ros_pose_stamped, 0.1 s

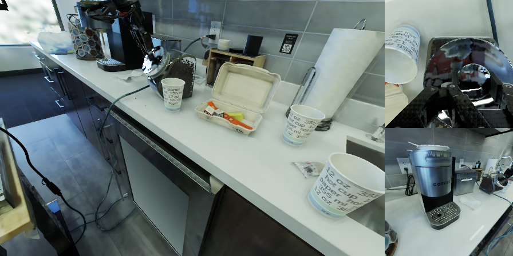R 582 -125 178, 36 -9 -93, 23 97 0, 41. Camera 206 -686 302, 64 53 -56, 68 -73 9
pose: {position: {x: 0.5820, y: -0.1249, z: 0.1778}, orientation: {x: 0.112, y: 0.976, z: -0.023, w: 0.188}}
gripper: {position: 0.0414}

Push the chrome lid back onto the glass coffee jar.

pose: {position: {x: 0.5897, y: -0.1279, z: 0.1723}, orientation: {x: 0.112, y: 0.975, z: -0.023, w: 0.190}}
gripper: {position: 0.0018}
